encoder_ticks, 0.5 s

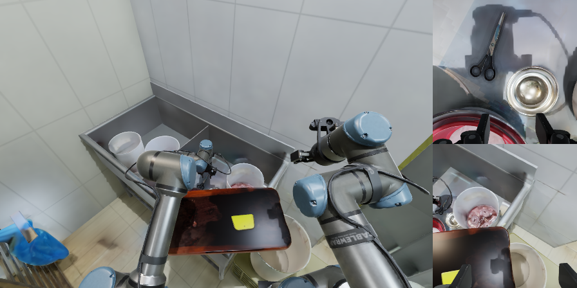R joints -73 -54 -112 -79 82 16, 372 -368 777, 45 -1 -89, -1 -100 1, 88. L joints -101 -152 -74 -47 91 -9, 699 41 185, -2 1 -100, -4 -100 -1, 50. Camera -84 -68 1323, 69 4 -72, 5 -100 0
1221,1430,776,1146,2986,2225,88,902,320,1205,1515,3085,1946,50

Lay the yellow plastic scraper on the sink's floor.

1221,1430,776,1146,2986,2225,88,832,507,1090,1420,3082,1593,66
